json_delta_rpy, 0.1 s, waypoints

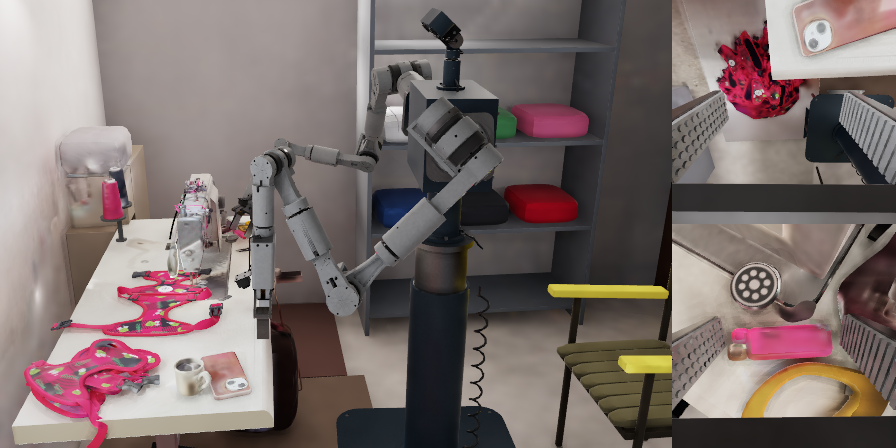R 575 -520 10, 44 31 -84, 58 -81 0, 81. L 430 437 178, 3 -1 -100, 1 -100 1, 81. Base. Camera 335 1684 846, -3 -94 -34, -100 4 0

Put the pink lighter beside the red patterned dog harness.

{"right": {"position": {"x": 0.0, "y": -0.1, "z": -1.1}, "rotation": {"roll": -0.1, "pitch": 0.6, "yaw": 0.4}, "grip": 0.92}, "left": {"position": {"x": 0.6, "y": 0.5, "z": 0.2}, "rotation": {"roll": 0.0, "pitch": -0.1, "yaw": 0.1}}}
